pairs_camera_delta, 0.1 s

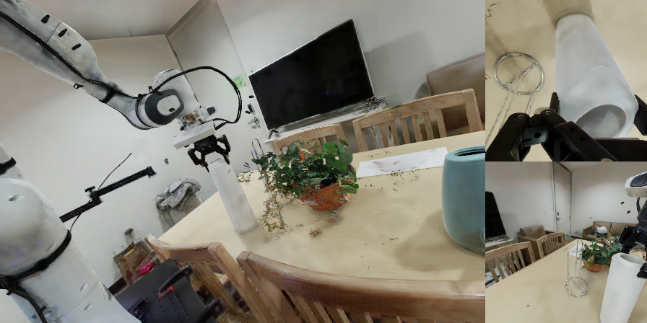R -84 18 833, 41 81 42, -91 36 20, 67. Camera 418, -40 -89 -21

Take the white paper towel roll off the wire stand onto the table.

position x=+0 y=-1 z=-2 rotation rx=-0.1 ry=+0.1 rz=+0.1 grip=-40
